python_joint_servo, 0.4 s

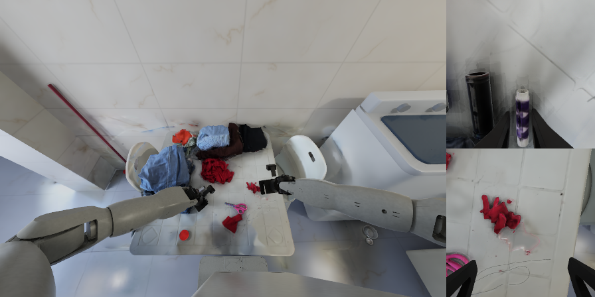R joints -46 -52 90 103 -104 -21 -49, 482 -177 153, 37 6 -93, 14 -99 -1, 89. L joints 40 47 -92 -86 55 39 -2, 432 189 17, 13 -17 -98, -77 -63 1, 22. Torso joints -135. Base. Camera 161 61 930, 59 1 -81, 0 -100 -1
right.servo_j([-0.805, -0.914, 1.571, 1.802, -1.820, -0.364, -0.849])
right.gripper.move(0.089)
left.servo_j([0.693, 0.817, -1.607, -1.492, 0.960, 0.689, -0.040])
left.gripper.move(0.022)
torso.move(-0.135)
base.move(0.000, 0.000, 0.000)

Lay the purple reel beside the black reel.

right.gripper.move(0.090)
left.servo_j([0.694, 0.833, -1.607, -1.519, 0.966, 0.699, -0.040])
left.gripper.move(0.023)
